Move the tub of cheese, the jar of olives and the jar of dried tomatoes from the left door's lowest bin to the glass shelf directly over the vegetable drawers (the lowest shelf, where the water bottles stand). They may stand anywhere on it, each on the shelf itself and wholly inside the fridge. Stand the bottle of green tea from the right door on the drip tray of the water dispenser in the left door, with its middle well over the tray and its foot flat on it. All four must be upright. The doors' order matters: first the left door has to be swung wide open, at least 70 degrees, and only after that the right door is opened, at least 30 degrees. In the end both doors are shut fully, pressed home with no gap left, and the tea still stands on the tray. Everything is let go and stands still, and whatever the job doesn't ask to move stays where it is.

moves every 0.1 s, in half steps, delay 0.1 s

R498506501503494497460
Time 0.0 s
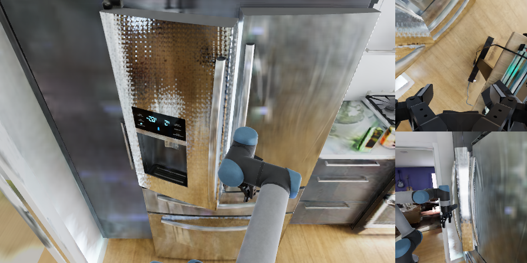C540 R534705396499600498574500433085

R499512503505488496460
R496530506514472491463
R492542507519462487477
R487558511526448485491
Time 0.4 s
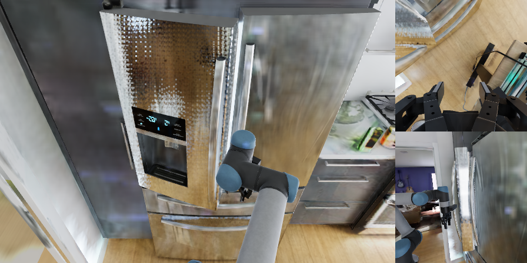C540 R533708397503600504581500442049

R483562512531440485500
R473562520534434488500
R465556522535434490500
R454548533532436495500
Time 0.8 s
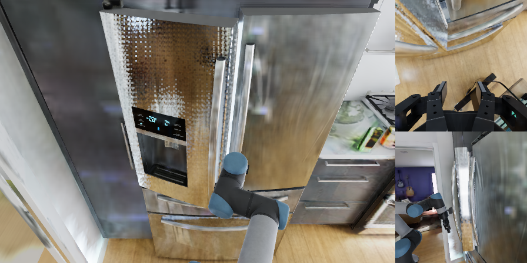C540 R529720402505595529598501482045

R447542535534434499500
R442534539530438502500
R445532536528442503500
R452516540529458505500
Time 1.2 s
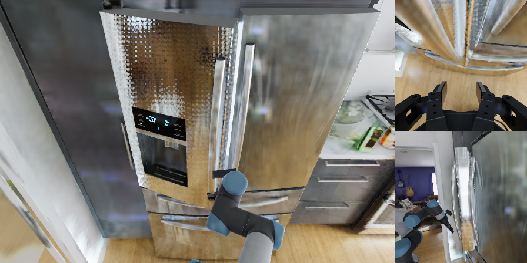C540 R520725408491588546598500518045

R459502541530470509500
R469478546534486512500
R475466551537494515500
R480464547534500514500
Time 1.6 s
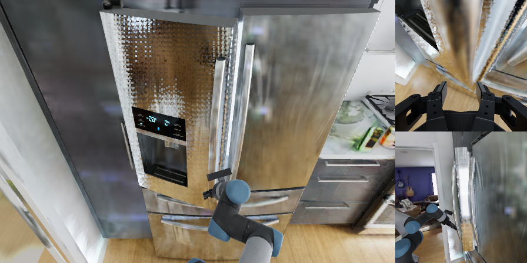C540 R513723417478576561594499535045

R483468542530500513500
R488480527520500510500
R491490518513500508500
R496500506506500504500
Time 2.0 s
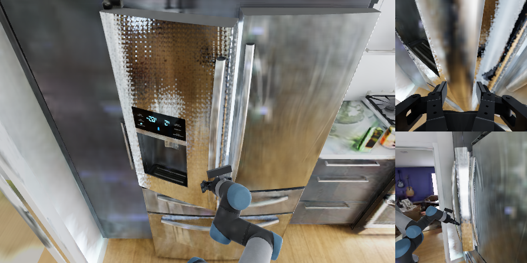C540 R510717424473561574594499535045

R499504503
R499506498
R499506498
R499506498
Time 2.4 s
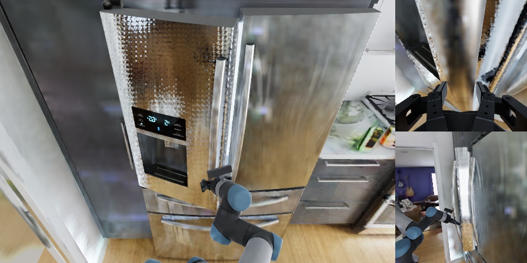C540 R510716425472560575594500535045

R499506498
R499504498
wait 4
R497500499
R496500495
R494502494
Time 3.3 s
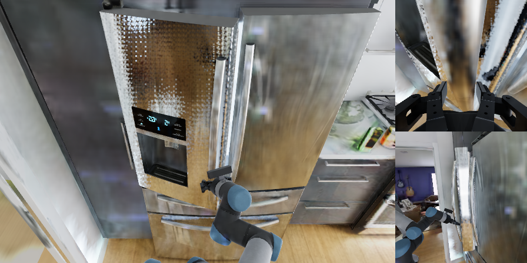C540 R510717424472560575594500535045

R491502492
R490502491499502498500
R490502489
R488506485497504499500
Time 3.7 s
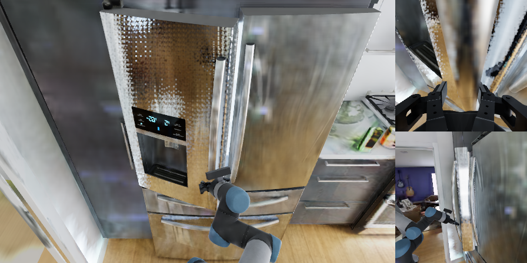C540 R508717423473560575594500534045

R487508481498506501500
R480514473498510501500
R476518468497510499500
R465526459497514499500
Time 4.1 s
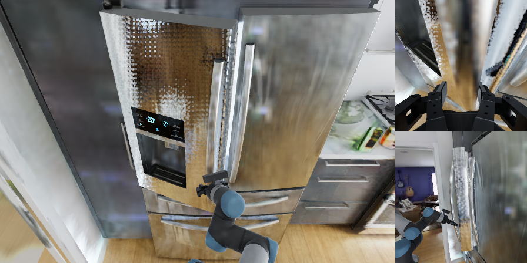C540 R506719419477561576596500530045

R461528454496518499500
R449528444498522501500
R443526439497524499500
R433514434500522500500
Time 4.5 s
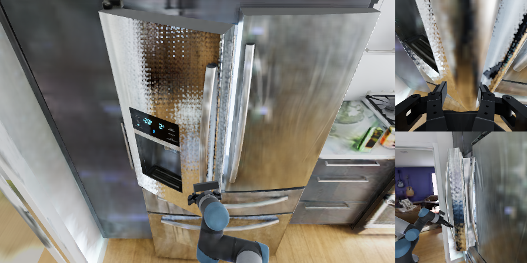C540 R499724411487562577598500517045

R429504434503522501500
R425494435507518502500
R422488438509518501500
R414482441511514501500
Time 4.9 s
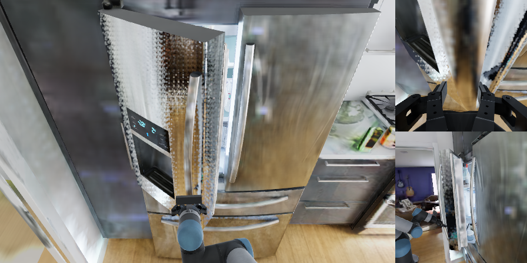C540 R486724398497561580600500503045

R406480441513514500500
R393482441513512500500
R384484440513514500500
R374488446511514501500
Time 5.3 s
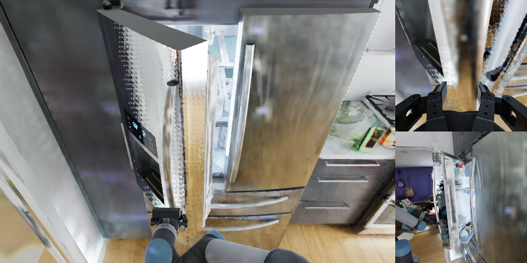C540 R467722386507554584600499493045

R371492451511514501500
R368492461511512501500
R366492466511510501500
R373488476508508499500
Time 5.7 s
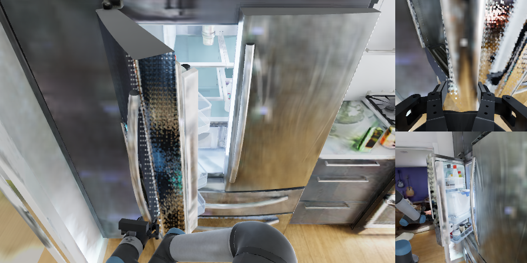C540 R447721379514549586599499485045

R382488481506504500500
R401488489506502500500
R415490493504502501500
R432492498504504499500
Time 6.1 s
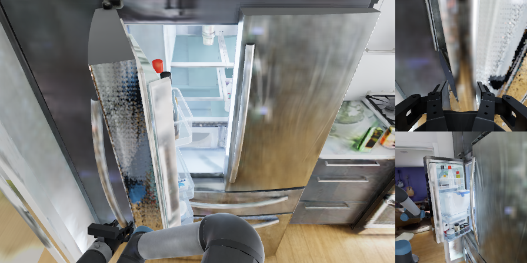C540 R426719376517545588598500482045

R438492498
R449490499
R457488498503500501500
R468490498
